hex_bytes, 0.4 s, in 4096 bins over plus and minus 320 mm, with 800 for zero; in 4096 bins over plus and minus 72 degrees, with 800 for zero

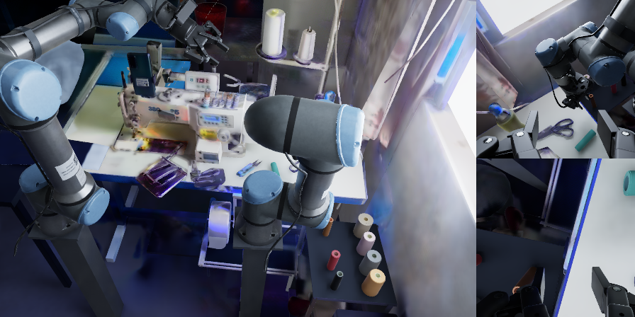R 277 1030 898, -4 99 -15, -15 14 98, 45. L -39 608 1037, 83 48 -29, -48 34 -81, 55. Camera 1242, 2 71 70, 100 -2 0

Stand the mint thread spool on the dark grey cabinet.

8538D67FB7E27CB5C27E9800800800800800800613
